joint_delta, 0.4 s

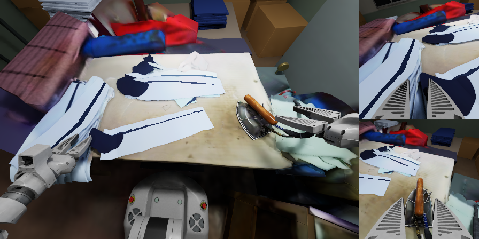R joints -81 -67 38 -100 42 -42 46, 519 -468 172, 65 35 -67, 47 -88 0, 74. L joints 94 11 -13 -149 -5 51 -1, 425 340 67, 81 11 -57, -1 -98 -20, 45. Camera 290 -116 561, 44 7 -90, 6 -100 -4

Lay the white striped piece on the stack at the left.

R500500500500500500500502 L506497504517502474500501
